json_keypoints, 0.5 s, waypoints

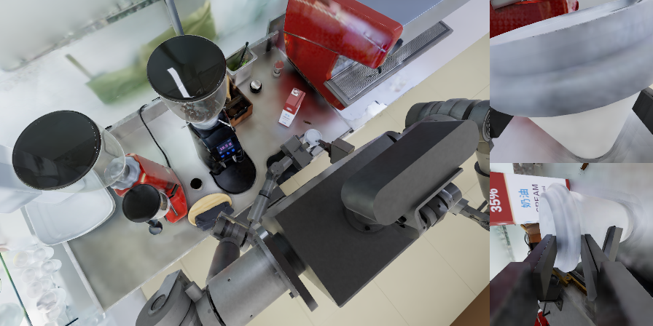R 179 -336 104, 89 9 -45, -45 -5 -89, 18. L 228 -326 61, 13 -97 -22, -97 -9 -21, 75. Camera 113 182 1038, 20 -16 -97, -58 -82 1
{"right": {"points": [72.8, -347.4, 158.4, 187.8, -335.2, 121.1, 170.8, -337.0, 87.3]}, "left": {"points": [212.1, -210.0, 87.1, 182.2, -330.2, 51.4, 274.3, -321.8, 71.2]}}

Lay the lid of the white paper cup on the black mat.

{"right": {"points": [78.1, -350.6, 190.0, 188.7, -338.7, 141.5, 169.7, -340.8, 111.0]}, "left": {"points": [212.0, -210.4, 89.2, 182.7, -330.6, 53.4, 273.6, -322.3, 73.4]}}
